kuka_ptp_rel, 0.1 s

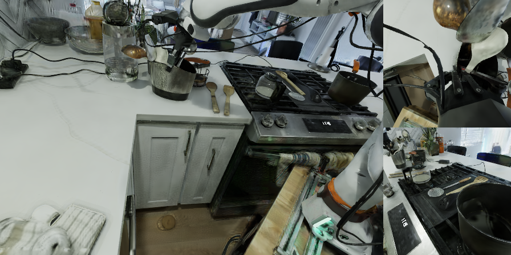R joints 2 19 6 -92 6 129 156, 729 104 150, 29 13 -95, 46 -89 1, 5. Camera 225 620 447, 43 -65 -63, -74 -65 16

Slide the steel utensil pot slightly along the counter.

PTP_REL {A1 0.11, A2 -0.01, A3 -0.12, A4 -0.05, A5 0.04, A6 0.07, A7 0.02}
GRIP(0.4)
